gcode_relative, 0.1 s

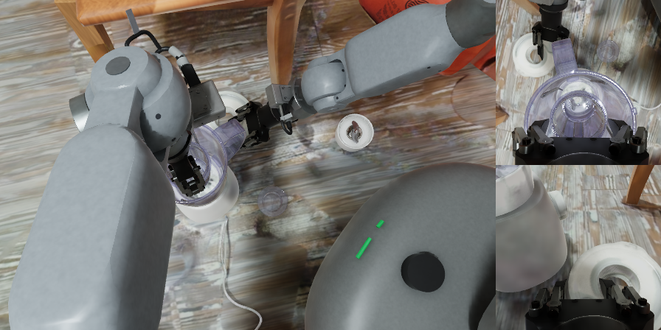R 543 -11 37, 41 53 -74, 79 -62 0, 45. L 511 117 323, 0 0 -100, -91 42 0, 80. Camera 345 157 1007, 12 -15 -98, -77 -64 0

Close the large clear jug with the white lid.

T1 G91 G1 X0.1 Y-0.3 Z-0.2 A0.0 B0.0 C0.0 S0.0
T2 G91 G1 X-0.7 Y-0.3 Z-6.7 A0.0 B0.0 C0.0 S39.5
